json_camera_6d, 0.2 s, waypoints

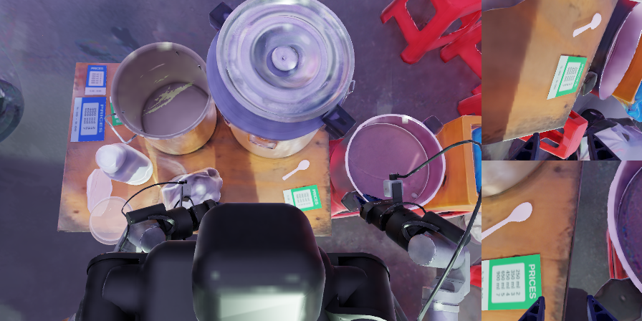R 354 105 987, -31 -40 86, 95 -9 30, 31. L -27 142 1022, 78 -22 59, 41 -55 -73, 35. Camera 1151, 0 -18 -98
{"right": {"position": [0.354, 0.105, 0.987], "rotation": [0.046, -0.911, -0.411, 0.951, -0.086, 0.296], "gripper": 0.031}, "left": {"position": [-0.027, 0.142, 1.022], "rotation": [-0.482, -0.810, 0.334, 0.408, -0.545, -0.733], "gripper": 0.035}}

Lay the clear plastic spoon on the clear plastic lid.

{"right": {"position": [0.354, 0.105, 0.987], "rotation": [0.046, -0.910, -0.411, 0.951, -0.085, 0.296], "gripper": 0.032}, "left": {"position": [0.025, 0.122, 1.011], "rotation": [-0.351, -0.927, 0.132, 0.463, -0.294, -0.836], "gripper": 0.036}}
